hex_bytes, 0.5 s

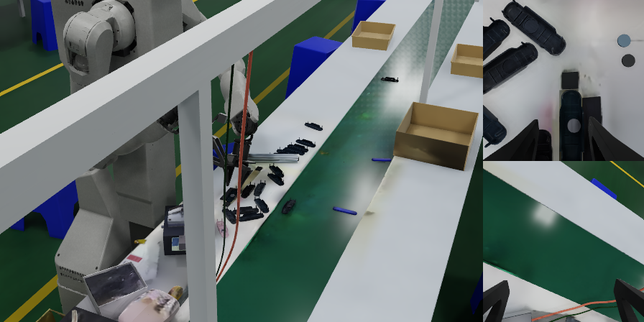R -53 851 1488, 71 61 -34, -8 -40 -91, 89. L -26 1108 1781, -20 88 -43, -90 0 44, 43. Camera 1169, 0 49 87, 100 0 0

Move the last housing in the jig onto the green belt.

80080080080080080001F7C08258828077FA80380A
